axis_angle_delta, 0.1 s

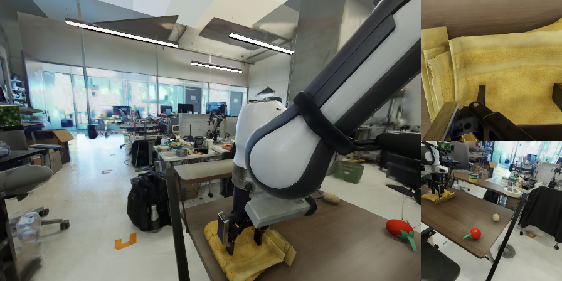R 631 261 16, 3 1 -100, 1 100 1, 77. Camera 361 478 340, 90 -39 -18, -40 -92 3

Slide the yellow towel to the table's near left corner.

position: -7.3 -1.5 -1.1; rotation: -0.37 0.90 0.24 2.1; gripper: 7.7
